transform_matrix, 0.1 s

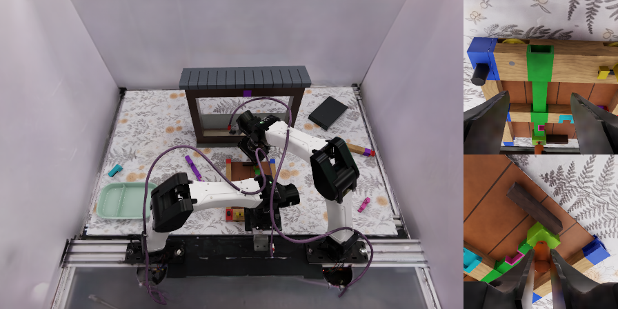R 323 -48 62, 20 17 -96, 70 -72 2, 15. L 121 -55 66, -3 -2 -100, -2 100 -2, 60. Camera -179 23 949, 51 2 -86, 0 -100 -2
right matrix: 0.688 0.696 0.203 0.323 0.676 -0.717 0.169 -0.048 0.264 0.021 -0.964 0.062; gripper: 0.015
left matrix: -0.999 -0.015 -0.033 0.121 -0.014 1.000 -0.017 -0.055 0.033 -0.017 -0.999 0.066; gripper: 0.060

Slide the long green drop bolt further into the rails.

right matrix: 0.682 0.701 0.209 0.324 0.683 -0.712 0.163 -0.048 0.263 0.031 -0.964 0.059; gripper: 0.000
left matrix: -0.999 -0.015 -0.033 0.121 -0.014 1.000 -0.015 -0.055 0.033 -0.015 -0.999 0.066
